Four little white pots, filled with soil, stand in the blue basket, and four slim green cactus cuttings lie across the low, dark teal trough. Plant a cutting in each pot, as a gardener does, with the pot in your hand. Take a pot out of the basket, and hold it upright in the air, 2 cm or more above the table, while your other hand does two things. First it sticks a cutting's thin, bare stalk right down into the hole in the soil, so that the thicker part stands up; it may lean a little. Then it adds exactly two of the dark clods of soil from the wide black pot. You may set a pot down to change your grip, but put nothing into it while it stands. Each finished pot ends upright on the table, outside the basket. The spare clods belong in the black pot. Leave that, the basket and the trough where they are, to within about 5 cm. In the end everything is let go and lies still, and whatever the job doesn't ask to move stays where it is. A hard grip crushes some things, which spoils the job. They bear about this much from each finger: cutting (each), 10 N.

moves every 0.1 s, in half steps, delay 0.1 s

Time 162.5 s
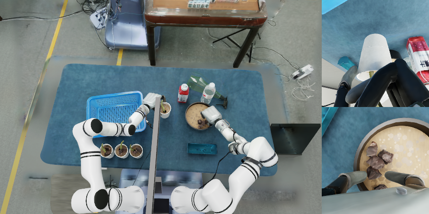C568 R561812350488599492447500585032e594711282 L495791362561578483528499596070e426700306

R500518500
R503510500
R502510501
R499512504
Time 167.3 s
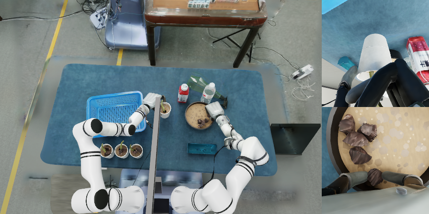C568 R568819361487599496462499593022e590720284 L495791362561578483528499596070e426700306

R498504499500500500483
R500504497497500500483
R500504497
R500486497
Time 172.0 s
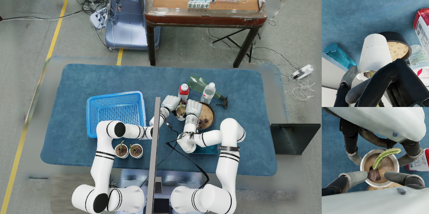C568 R527785354460591512527499596030e566703302 L520791358561578483528499596070e448701305

R538486488 L466500505
R578510487497500490500 L435500512
R603536488496498482500 L412500516
R613570487493498473500 L401502518
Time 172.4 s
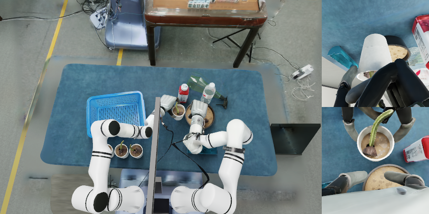C568 R537785353463592512527499596030e571702300 L512791359561577483528499596070e441701306

R605588494492496470500 L405504515
R588596497491496474500 L431504510
R581592497490496476500 L452504505
R550570496493496485500 L478502499
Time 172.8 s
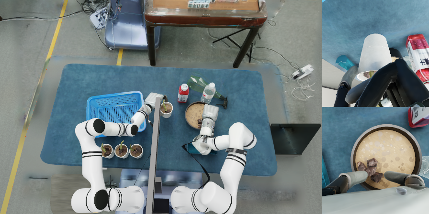C568 R558802353481598506525499597030e576709298 L497791362561578484528499596070e428700306

R527550497496498492500 L491502499
R507526497
R502510497
hold
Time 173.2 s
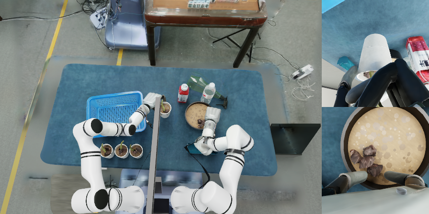C568 R563810352487599504524500597030e575715297 L495791362561578484528499596070e426700306

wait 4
R500508500
R500512500
R500514497
R498514499
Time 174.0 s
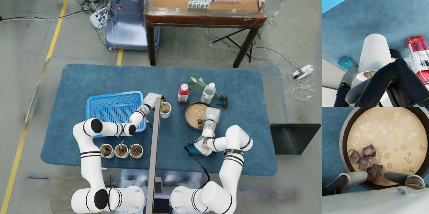C568 R563811352487599503524500597030e575716297 L495791362561578483528499596070e426700306

R498516499
R498514499
R498514499
R498514499
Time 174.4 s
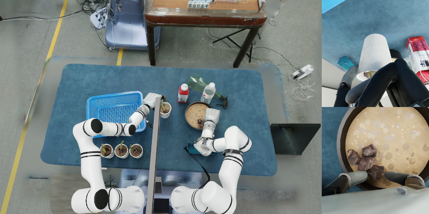C568 R563814352487599503524500597030e574718297 L495791362561578483528499596070e426700306

R498514499
R498514499
R498514499
R498514499
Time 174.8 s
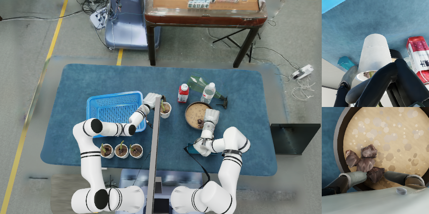C568 R562817352487599503523500597030e574720296 L495791362561578483528499596070e426700306

R498508499
hold
hold
hold
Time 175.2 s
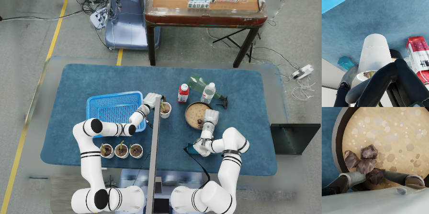C568 R562818352487599503523500597030e573722296 L495791362561578483528499596070e426700306

R500504500502500501489
R501506498502500501489
R504506498500500500482
R502506501500500500486
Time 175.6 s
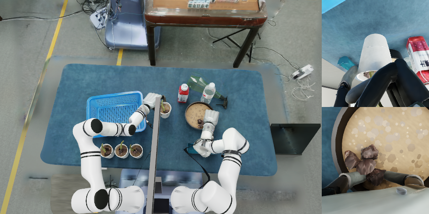C568 R562819352487599504523499597021e573722296 L495791362561578483528499596070e426700306

R500504500500500500488
R498504499500500500493
R498502499500500500494
R498502499500500500494
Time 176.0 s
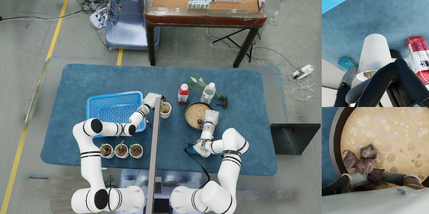C568 R563819352487599504523499597011e573723296 L495791362561578483528499596070e426700306

R500480497
R500458497
R502420504500510500494
R498398506500520500494
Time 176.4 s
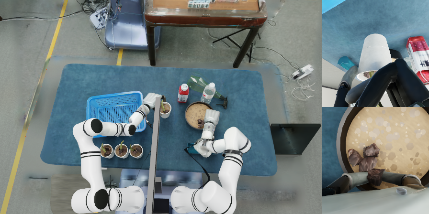C568 R563814351487599503525500597011e574719296 L495791362561578483528499596070e426700306

R495414506502518501494
R496444502502514501494
R501474498500508500494
R498488503
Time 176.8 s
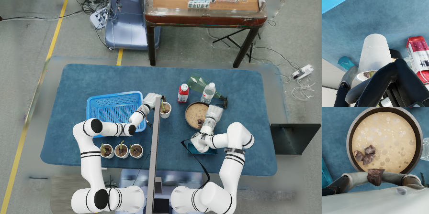C568 R563800352487599505535500594011e574709298 L495791362561578483528499596070e426700306

hold
hold
hold
R488490503503496507494
R476482505506494516494
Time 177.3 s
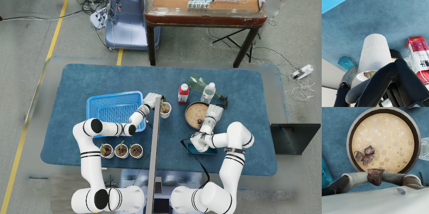C568 R563799352487599505536500593011e574708299 L495791362561578483528499596070e426700306

R454466509515486533494 L515500496
R435456512522480548494 L531500495
R423448514519478556494 L565500488
R420444519514476559494 L587500489
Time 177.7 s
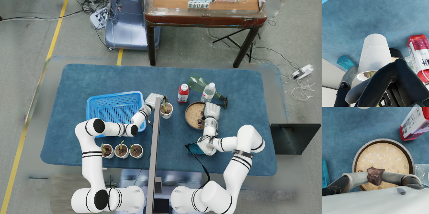C568 R551792354459590514526497596011e583704293 L499791361560578483528499596070e430700306

R423444521507476555494 L598498484
R432450520502478548494 L595498485
R437478516502486531494 L570496489
R440508511502492514494 L547498492
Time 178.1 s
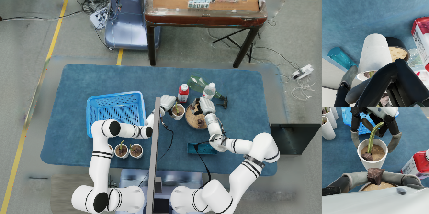C568 R536782358428568510513499599011e592702285 L516791359560578483528499596070e444701306

R448520504500498507494 L520498500
R461516506 L510498497
R482510504
R494504501
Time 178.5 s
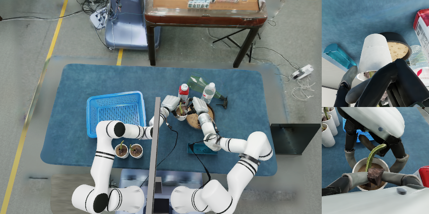C568 R527785359424564508511500599011e590707287 L520791358560578483528499596070e448701305

hold
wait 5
R502500501500500500525
R500500500500500500525
R500500500500500500515
